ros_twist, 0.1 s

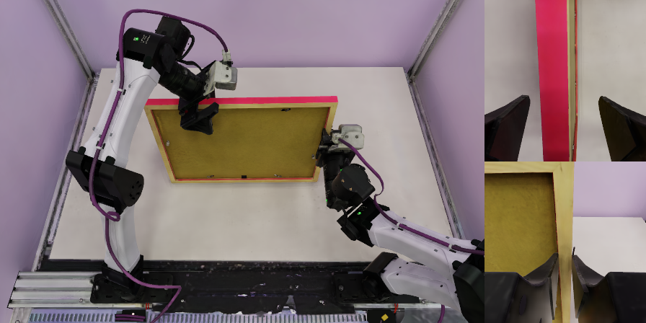R 318 -181 250, 100 0 10, 0 -100 1, 14. L 340 98 296, 0 -66 -75, -100 2 -2, 80. Camera -178 16 968, 50 1 -86, 0 -100 -1

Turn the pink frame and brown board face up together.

right_twist: {linear: {x: 0.000, y: 0.000, z: 0.000}, angular: {x: 0.00, y: 0.00, z: 0.00}}
right_gripper: {position: 0.000}
left_twist: {linear: {x: 0.000, y: 0.000, z: 0.000}, angular: {x: 0.00, y: 0.00, z: 0.00}}
left_gripper: {position: 0.080}
